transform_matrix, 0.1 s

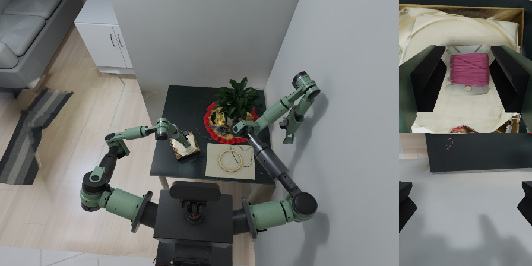R 403 -426 375, -1 0 -100, 100 -3 -1, 75. L 474 95 99, 16 -34 -93, -88 -47 2, 36. Camera -193 -21 1360, 51 3 -86, 7 -100 1
right matrix: 0.025 1.000 -0.008 0.403 1.000 -0.025 -0.002 -0.426 -0.002 -0.008 -1.000 0.375; gripper: 0.075
left matrix: 0.444 -0.882 0.159 0.474 -0.814 -0.471 -0.339 0.095 0.374 0.021 -0.927 0.099; gripper: 0.036

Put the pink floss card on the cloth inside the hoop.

left matrix: 0.410 -0.907 0.099 0.444 -0.835 -0.416 -0.359 -0.019 0.367 0.064 -0.928 0.089; gripper: 0.032
